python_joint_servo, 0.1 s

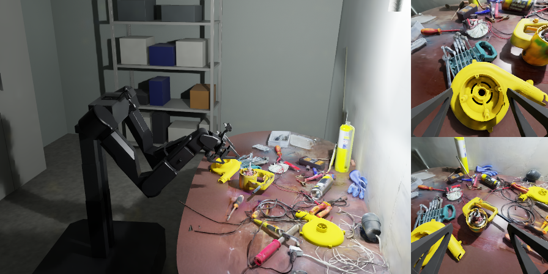R joints -41 4 11 -93 -12 -3 73, 719 -131 190, 84 19 -50, 21 -98 -1, 99. L joints 28 4 -25 94 -12 23 -75, 656 74 75, 78 8 -62, 2 -100 -9, 99. Torso joints 140. Base. Camera 733 -1748 852, -9 94 -34, 100 9 0
right.servo_j([-0.719, 0.064, 0.192, -1.630, -0.210, -0.048, 1.274])
right.gripper.move(0.099)
left.servo_j([0.490, 0.075, -0.441, 1.640, -0.213, 0.395, -1.313])
left.gripper.move(0.099)
torso.move(0.140)
base.move(0.000, 0.000, 0.000)

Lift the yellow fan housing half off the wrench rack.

left.servo_j([0.490, 0.069, -0.444, 1.627, -0.202, 0.398, -1.292])
left.gripper.move(0.100)
